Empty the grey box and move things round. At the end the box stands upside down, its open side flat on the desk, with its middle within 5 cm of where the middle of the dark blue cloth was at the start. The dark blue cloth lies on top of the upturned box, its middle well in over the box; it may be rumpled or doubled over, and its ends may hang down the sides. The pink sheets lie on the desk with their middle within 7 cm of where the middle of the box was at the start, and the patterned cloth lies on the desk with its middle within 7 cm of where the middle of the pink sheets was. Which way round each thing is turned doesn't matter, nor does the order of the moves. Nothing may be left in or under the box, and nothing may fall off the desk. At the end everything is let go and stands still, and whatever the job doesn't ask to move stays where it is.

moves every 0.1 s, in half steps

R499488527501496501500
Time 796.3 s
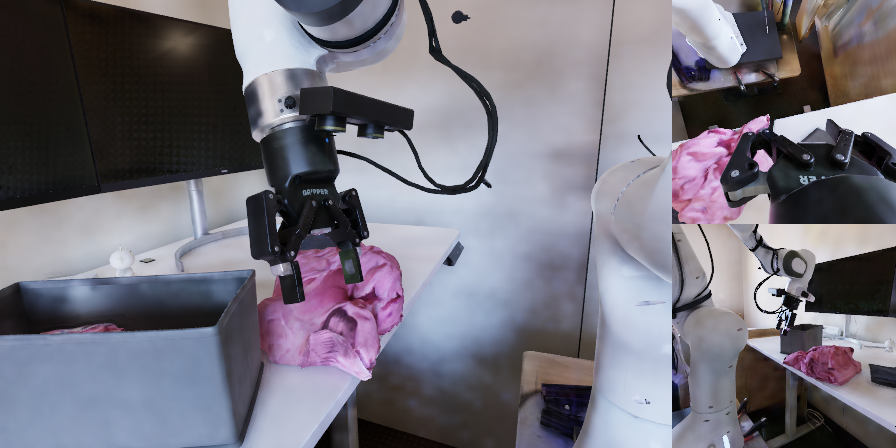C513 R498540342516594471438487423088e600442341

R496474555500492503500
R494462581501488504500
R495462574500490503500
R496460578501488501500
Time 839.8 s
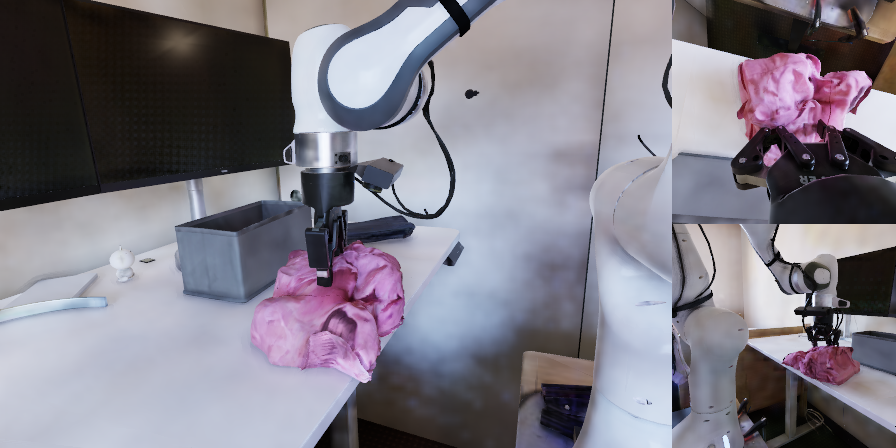C513 R496554391498600500475500403050e599441349

R506514497499506496460
R506516497499506496460
R506516497499506496464
R506514497499504496473
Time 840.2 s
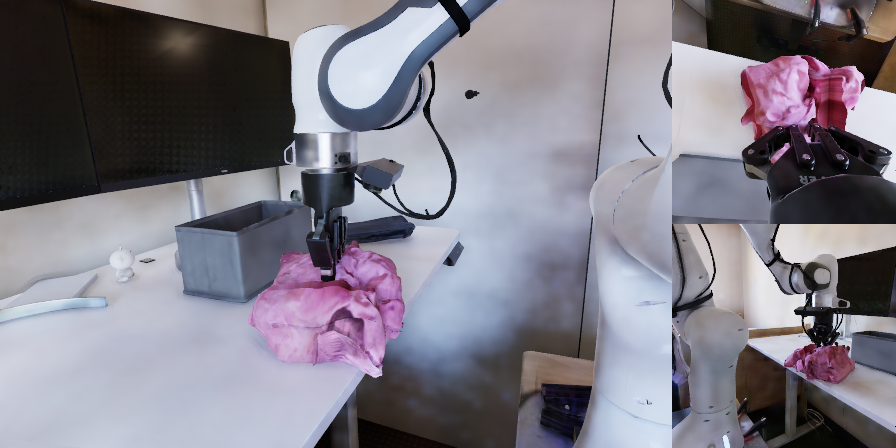C513 R496554391499600500473500404014e599441349

R506514497500502497480
R506516497499502496491
R506514497
R503514497
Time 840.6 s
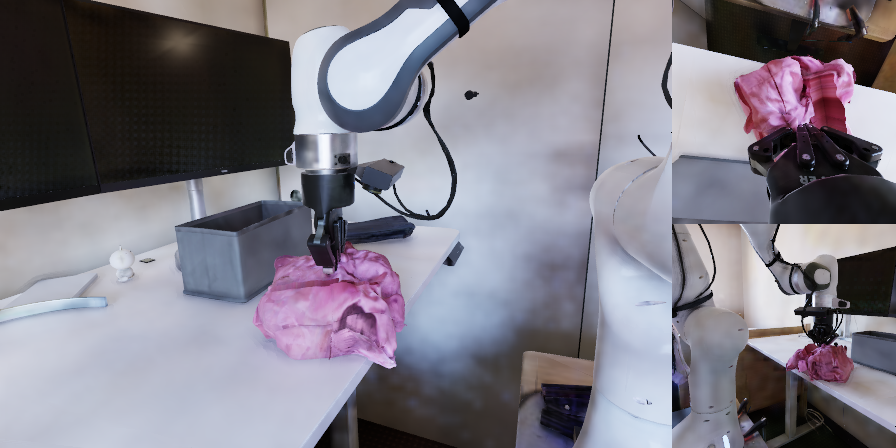C513 R497555391499600500473500404000e598441349

R503510497
R503510497
R503510497
R503510497
R503510497
R503510497
R480522478
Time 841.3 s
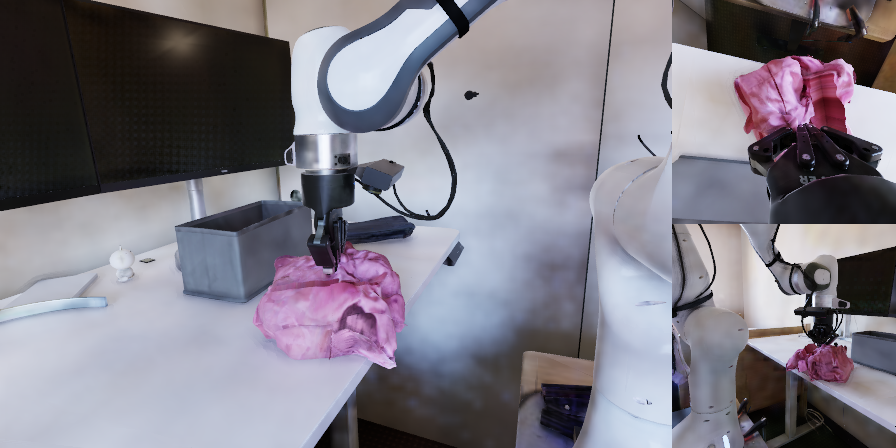C513 R497555391499600500473500404000e598441349

R456524459
R444524451
R426522436
R415522427
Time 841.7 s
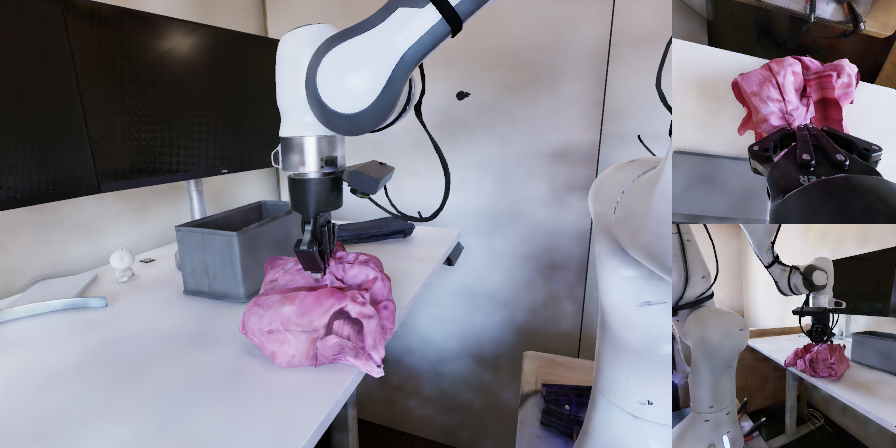C513 R491555386500600502473502404000e595441349

R417522430
R415520427
R410520426494502500500
R416518429494502500500
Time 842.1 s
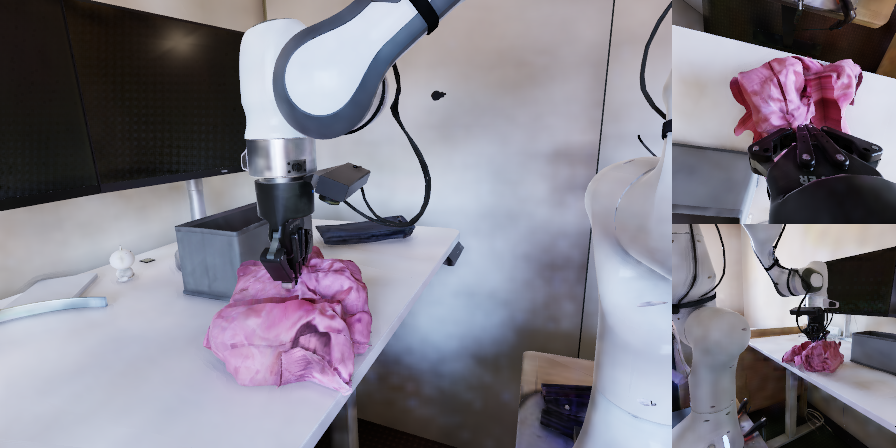C513 R482555379500600503474503404000e587441350

R412518424494502500500
R407518420493502499500
R415518427493502499500
R412518424493504499500
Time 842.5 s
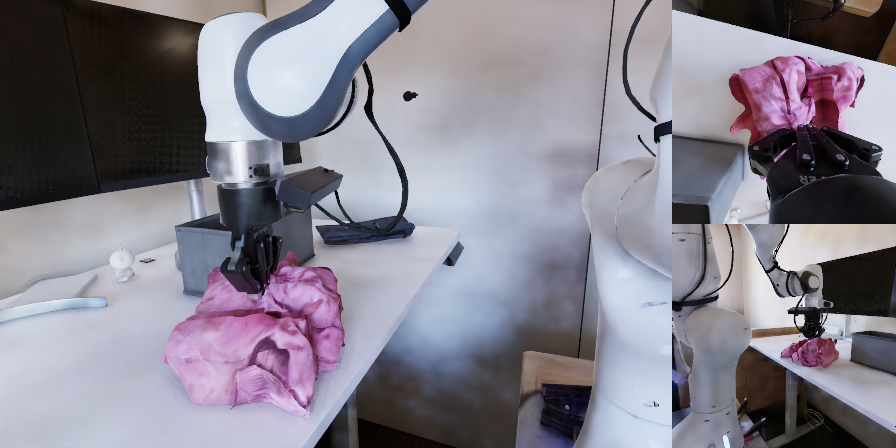C513 R472555371499600503474503404000e580441350

R409518422493504499500
R416518423493502499500
R415518422493502496500
R413518420493502496500
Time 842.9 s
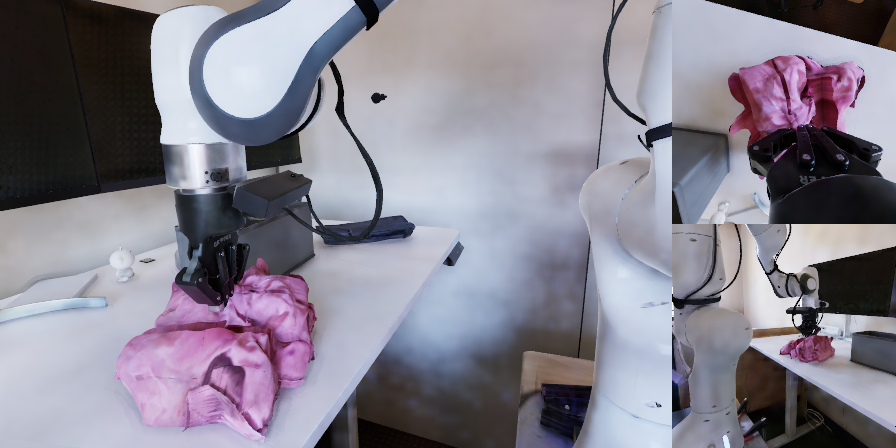C513 R462555363498600503474502404000e572442350

R419516426493504496500
R419516423493504496500
R420518424494502494500
R424516426493502493500
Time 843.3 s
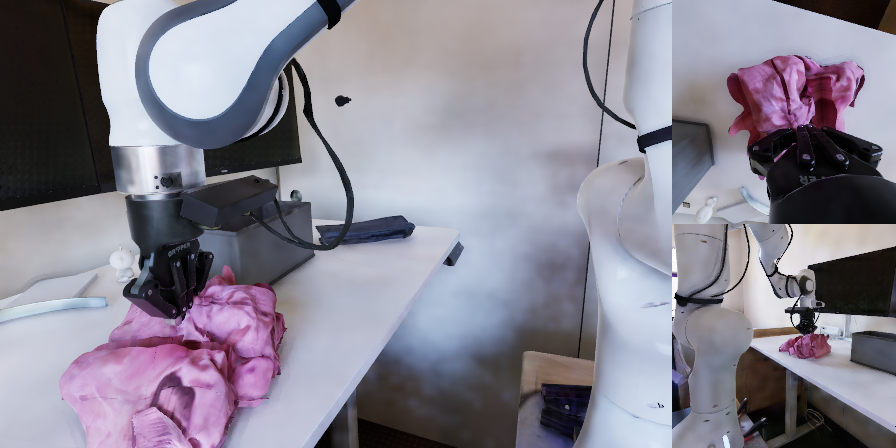C513 R452555355497600502473502404000e564444350

R442518440493502493500
R450516448494502494500
R456516454494502494500
R460516455496502493500
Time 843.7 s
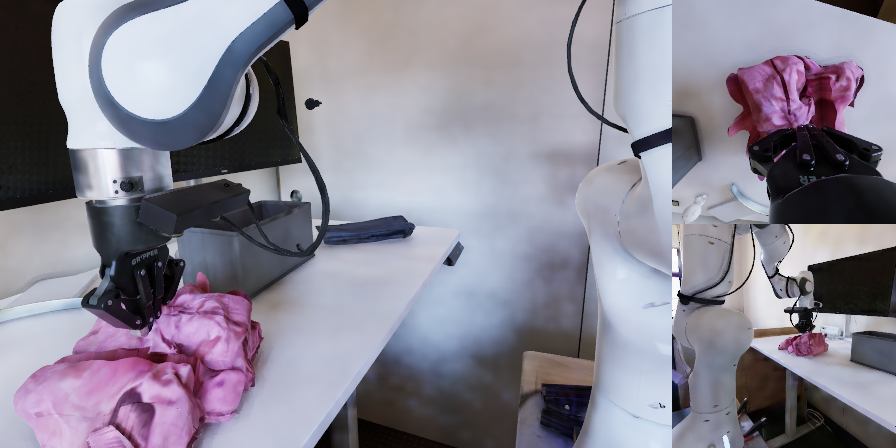C513 R446556350497600502473501404000e559445349

R464518456496502493500
R467518459496502493500
R470518462497502494500
R471518463497502494500
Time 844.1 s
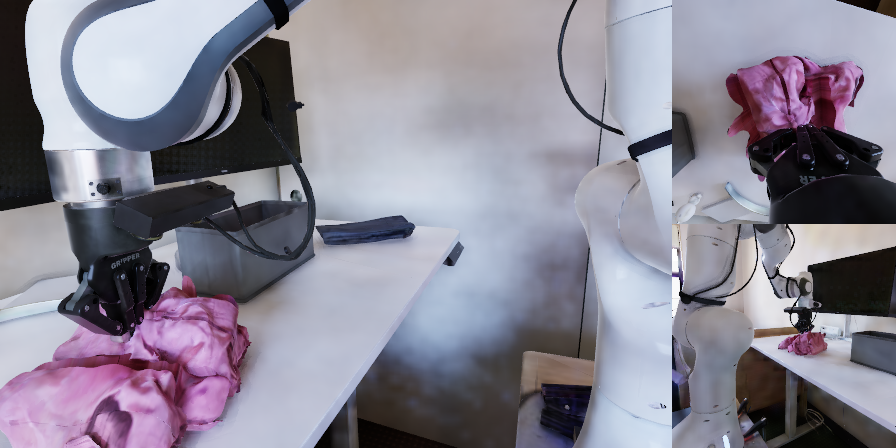C513 R442556347498600501473501404000e555447349

R474518463497502494500
R473516462497500494500
R474516461
R476516462
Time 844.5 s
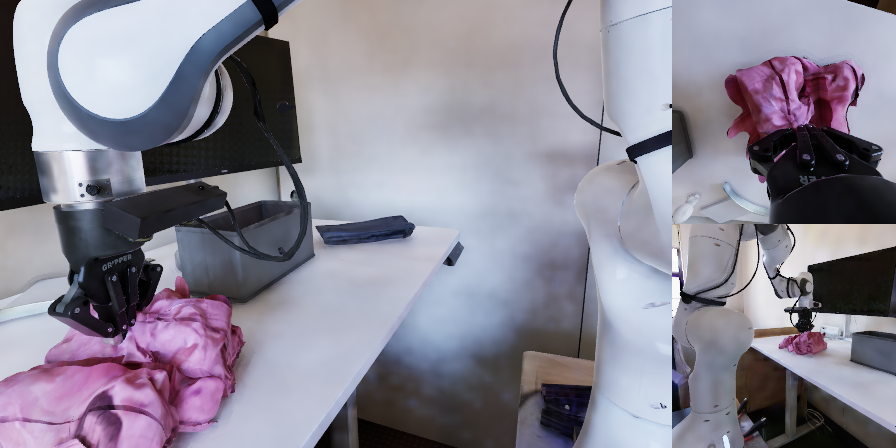C513 R440556346498600501473501404000e554448349

R481516465
R486516469
R488516472
R500500500500500500500
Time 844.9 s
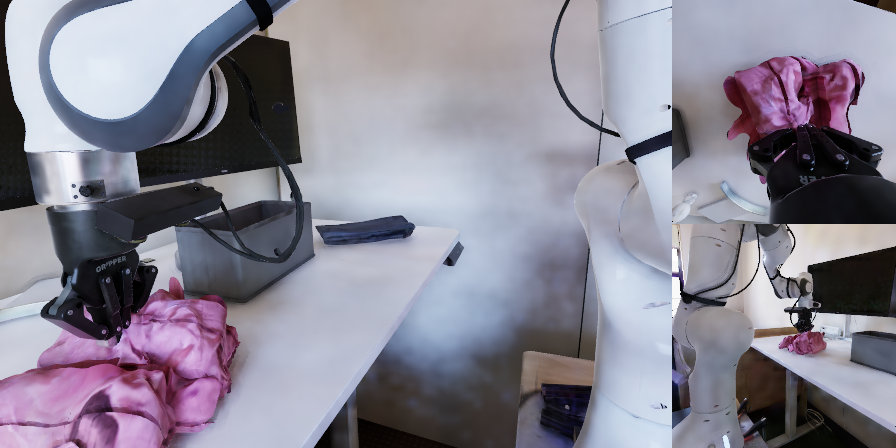C513 R439556346498600501473500404000e553448349

hold
R500498500
R500496500
R503494500
R503492500
R503492500
R503494500
R503494500
R503494500
R503494500
R503494500
R503494500
R503494500
R503494500
R503494500500500500525
R503494500500500500525
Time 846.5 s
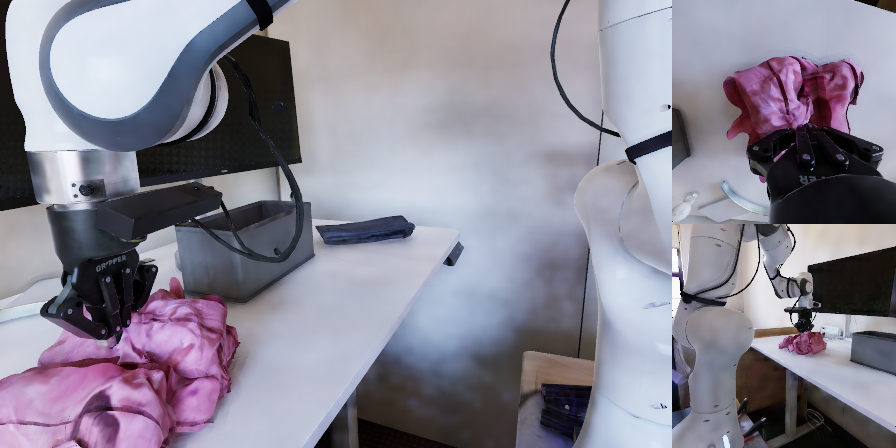C513 R439556346498600501473500404002e553448349

R503494500500500500523
R504498499500500500515
R506502500
R504500499
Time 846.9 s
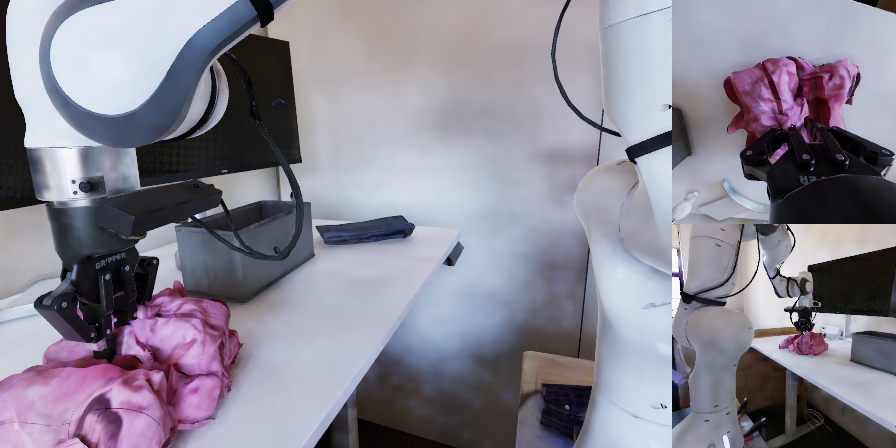C513 R439555346498600501473500404025e553448349

R504500499
R504500499
R504500499
R504500499
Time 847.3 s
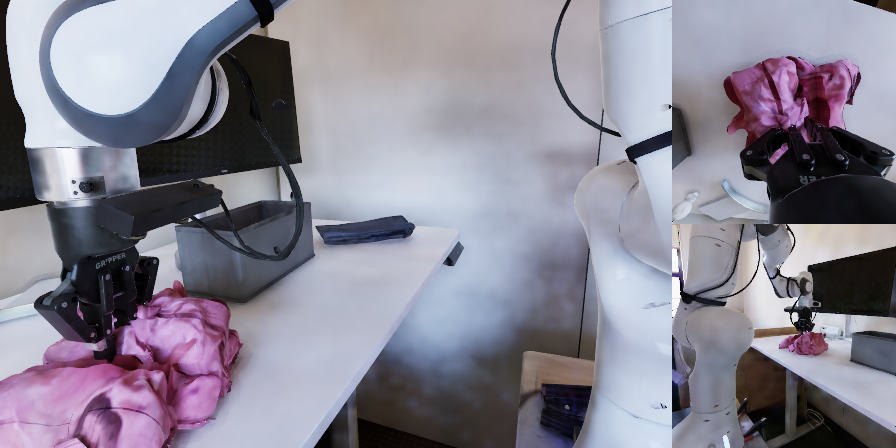C513 R439555346498600501473500404025e553448349

R504500499
R504500499
R504452499
R504406499499502499500
R507364513
R506328525
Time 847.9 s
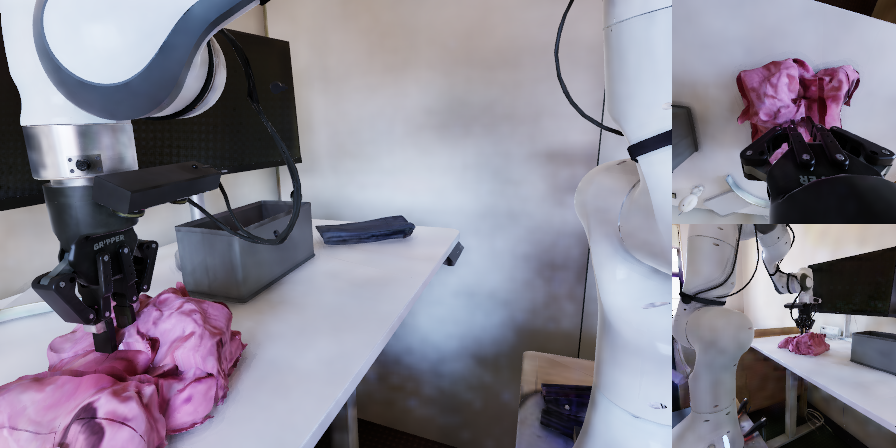C513 R440548347498600501473501404025e555447349

R504356524500504500507
R509388542497502500507
R513424558497502497505
R515440576
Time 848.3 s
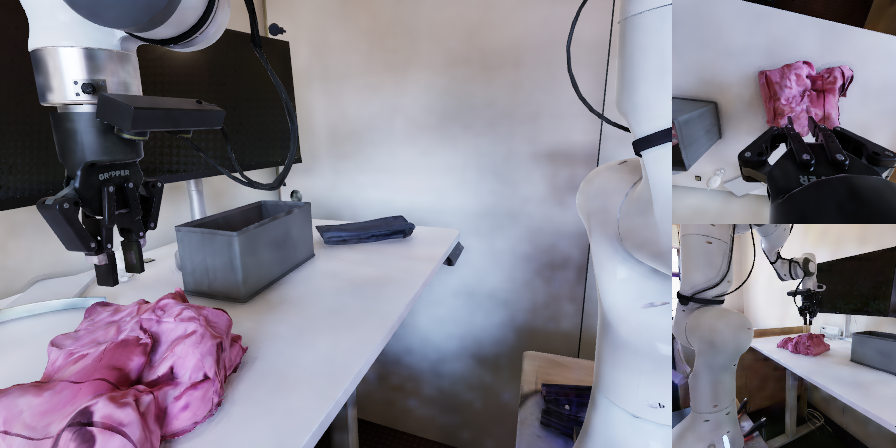C513 R441534353498600502470502405032e560445350

R510452561
R510456564496500499506
R513462566496500499506
R516464578494500500505
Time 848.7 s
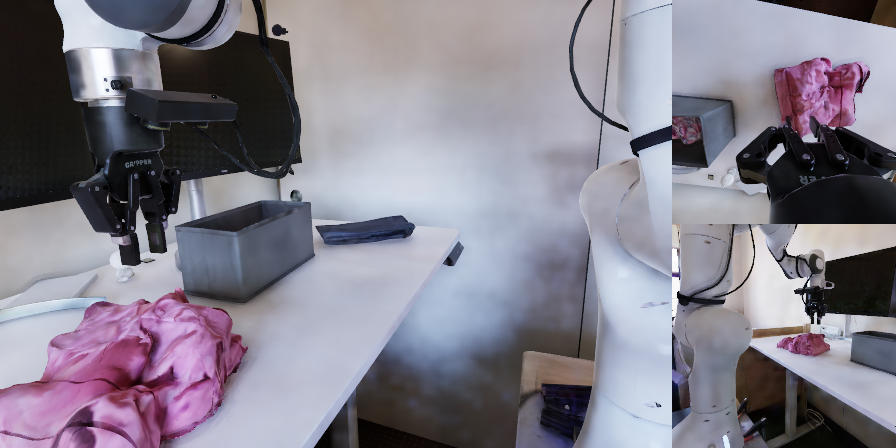C513 R442532365499600503468502405038e561445351

R515464562
R516466564494500500506
R518466565494500500506
R519466575494500500506
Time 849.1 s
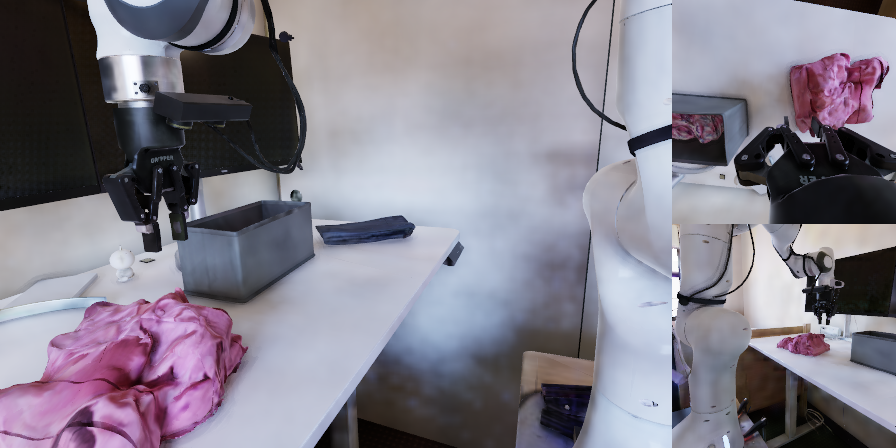C513 R444532375499600503467503406045e561445353

R516466558
R517466562494500500506
R515464565494500500506
R516464575494500500505
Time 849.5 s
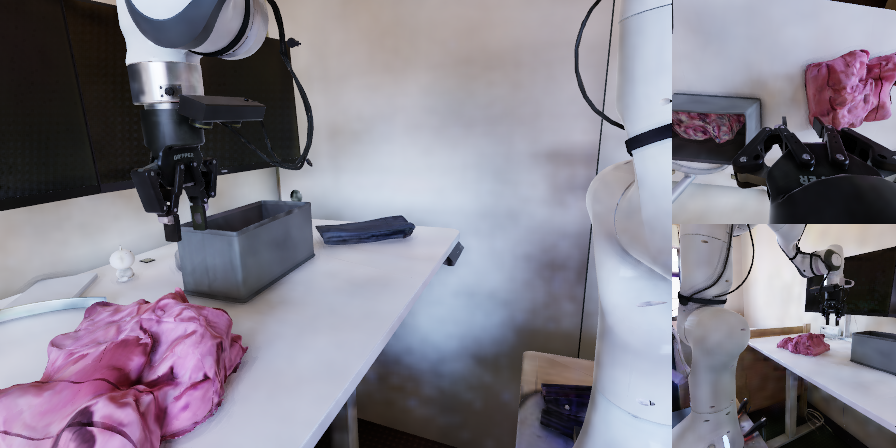C513 R447531388499600503465503406051e562445355

R512464559494498500500
R510466564493498501506
R508468566493498501506
R508470578493500501506
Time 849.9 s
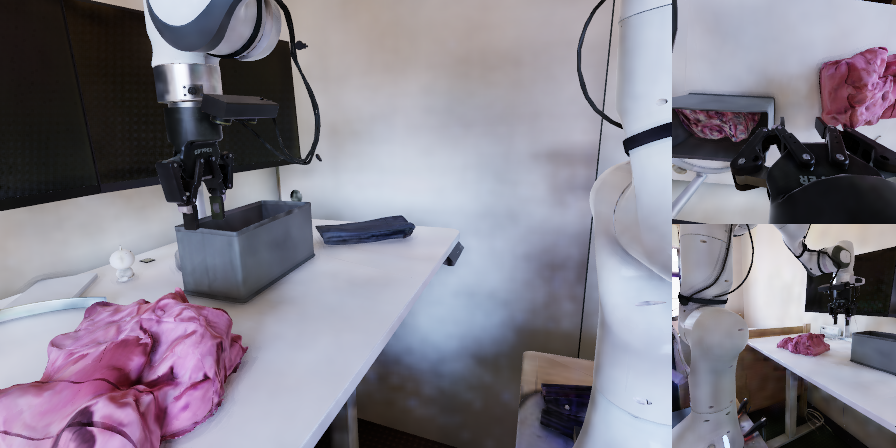C513 R450531398499600503464503407057e562445357

R502470561493500499500
R501472565493500499506
R498474571494498500506
R498474582494500500505
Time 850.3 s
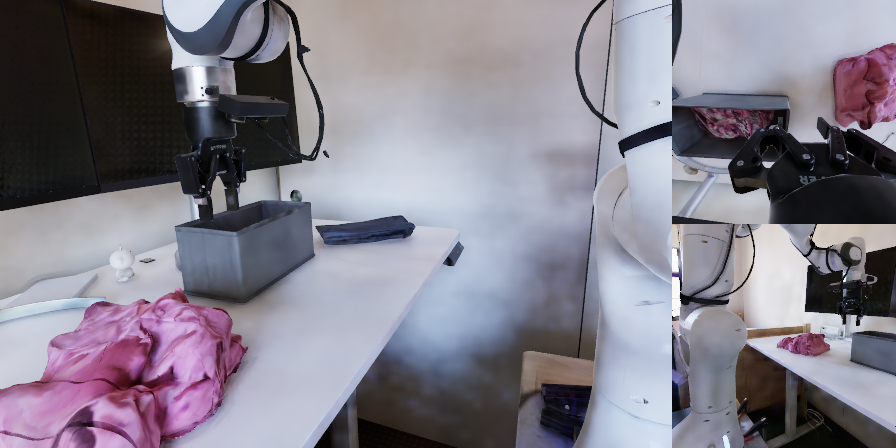C513 R452530410500600503462503408063e561445359

R498474565494498500500
R498474568493500501506
R498474571493498501506
R501472582494500500506
